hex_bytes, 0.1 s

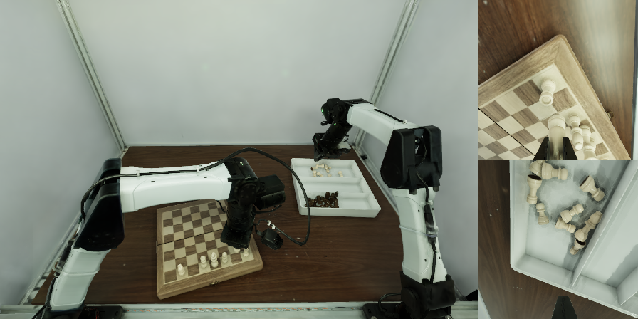R 292 542 672, -19 96 22, 19 26 -95, 0. L -8 558 332, -4 100 1, -26 0 -96, 12. Camera 656, 0 63 78, 100 1 0

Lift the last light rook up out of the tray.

8517EA82E7FF850856FFF8028027FB800800800FFF
